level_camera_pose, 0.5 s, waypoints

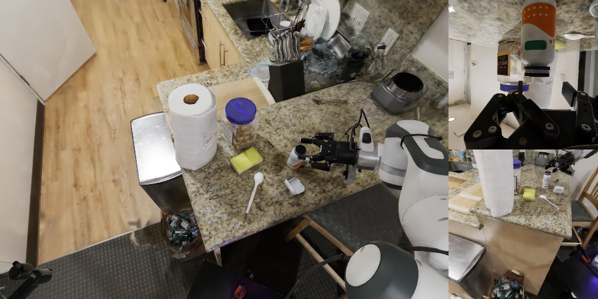R 267 680 427, -90 30 31, -32 1 -95, 67. Camera 804, 0 85 53, 100 0 0
R567670357410530531468501405067

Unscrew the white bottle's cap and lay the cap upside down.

R567673358407521531468501405066
